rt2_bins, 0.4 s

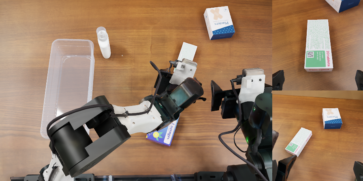R 252 -227 203, 87 6 -49, 7 -100 0, 96. L 326 -116 69, 76 -30 -57, -37 -93 -1, 85. Camera 6 38 904, 31 -2 -95, -2 -100 1

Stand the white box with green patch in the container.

0 128 128 128 128 128 128 0 128 128 128 128 128 128 28
